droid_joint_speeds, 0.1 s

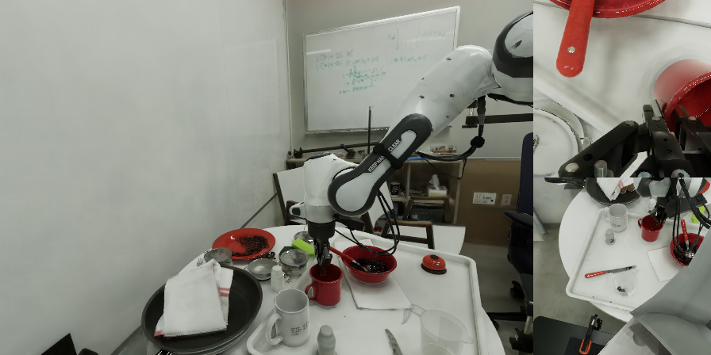R joints -30 50 27 -97 -30 139 -25, 655 -62 73, -1 1 -100, -62 79 2, 8. Camera 392 564 534, 56 -79 -25, -83 -56 -7

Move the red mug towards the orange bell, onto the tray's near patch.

[-0.46, -0.55, 0.28, -0.67, 0.03, 0.07, -0.68, 1.00]
